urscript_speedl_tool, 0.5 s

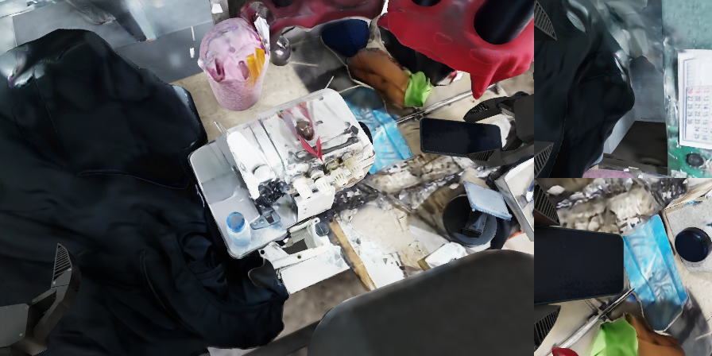R 397 667 340, -64 76 9, 14 0 99, 79. L -329 511 101, -14 26 96, 99 3 14, 94. Camera 698, 0 93 36, 100 0 0

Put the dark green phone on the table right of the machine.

speedl(in_tool([-0.013, 0.005, 0.010, 0.00, 0.00, -0.01]), a=5) # right
rq_move(152) # right
speedl(in_tool([0.000, 0.000, 0.000, 0.00, 0.00, 0.00]), a=5) # left
rq_move(0) # left
